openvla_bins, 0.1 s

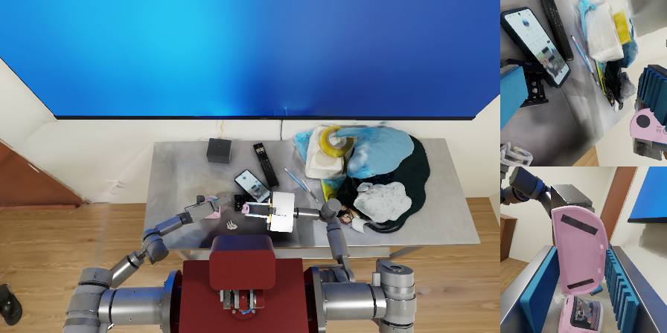R -5 157 1161, -98 -10 -16, 8 -99 14, 32. L -109 130 1210, 76 -33 56, 51 -21 -83, 74. Camera 1311, 1 -44 -90

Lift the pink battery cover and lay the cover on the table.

128 128 128 128 128 128 90 136 132 119 138 133 120 255
